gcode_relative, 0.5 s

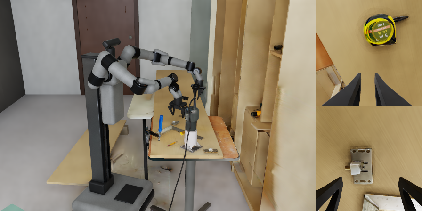R 417 96 62, 1 10 -99, 97 -24 -2, 73. L 488 313 121, -9 -18 -98, -100 2 9, 18. Camera 908 -1659 795, -32 88 -34, 94 34 0

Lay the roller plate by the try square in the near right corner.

T1 G91 G1 X-9.3 Y17.8 Z-19.9 A-4.3 B0.3 C1.8 S74.2
T2 G91 G1 X0.0 Y0.0 Z0.0 A0.0 B0.0 C0.0 S18.5
